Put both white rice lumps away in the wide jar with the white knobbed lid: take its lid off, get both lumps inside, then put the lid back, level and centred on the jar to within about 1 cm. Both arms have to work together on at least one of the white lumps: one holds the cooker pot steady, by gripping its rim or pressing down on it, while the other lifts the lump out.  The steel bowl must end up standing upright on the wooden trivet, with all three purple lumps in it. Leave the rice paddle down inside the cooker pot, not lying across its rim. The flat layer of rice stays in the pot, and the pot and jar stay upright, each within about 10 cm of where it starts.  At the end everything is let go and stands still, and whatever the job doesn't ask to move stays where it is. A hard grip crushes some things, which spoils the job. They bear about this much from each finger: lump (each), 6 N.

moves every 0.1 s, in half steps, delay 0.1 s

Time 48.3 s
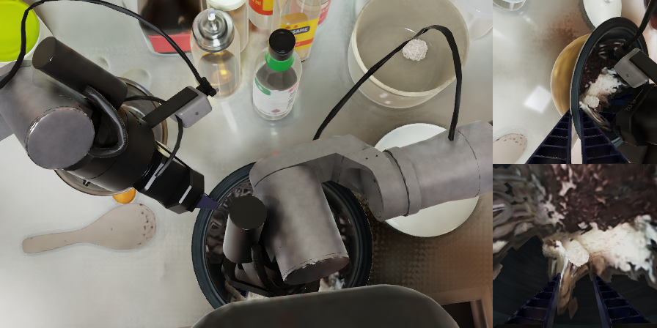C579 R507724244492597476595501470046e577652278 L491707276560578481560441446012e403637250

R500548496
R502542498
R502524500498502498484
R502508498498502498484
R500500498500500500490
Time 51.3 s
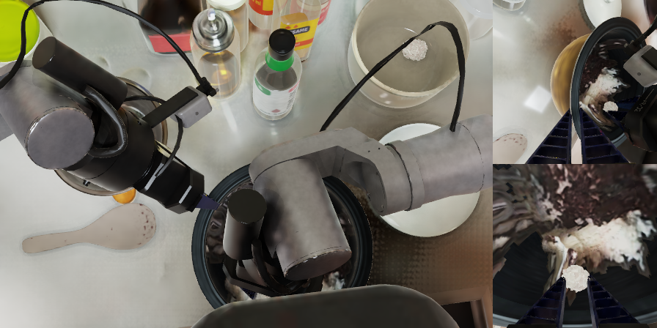C579 R508713244493596474595499469029e577647279 L491707276560578481560441446012e403637250

R499410510e496460516
R499434508e495470509
R500468502
R500490502
hold
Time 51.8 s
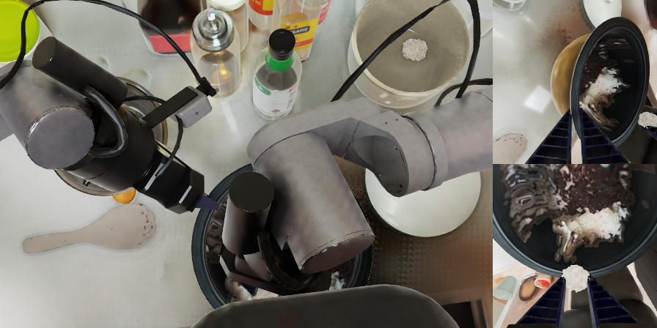C579 R508698246492597475595500469029e576639282 L491707276560578481560441446012e403637250

hold
R515500514502502500500 L498502500500500500531
R527500529504504498500 L498502500500500500531
R550500560508510499500 L485480506500500500521
R565500582510512499500 L471460511
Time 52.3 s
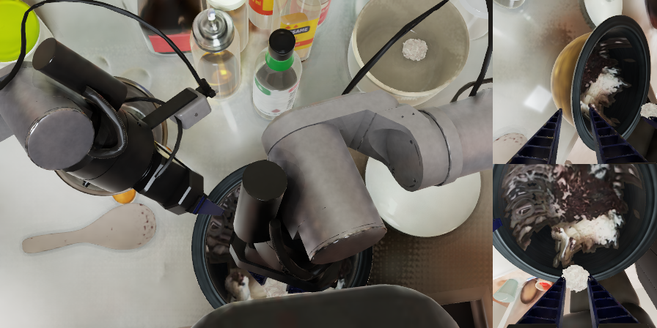C579 R513698253492597479594501466029e584637280 L490707275559578480560441446041e401635248

R576500595512516499500 L454454513496486502500
R579500600512516499500 L445460506489474505500
R581500602512516499500 L436482495479450510500
R579500602512518499500 L431498486471430511500
R575502603514518498500 L428508478468424512500
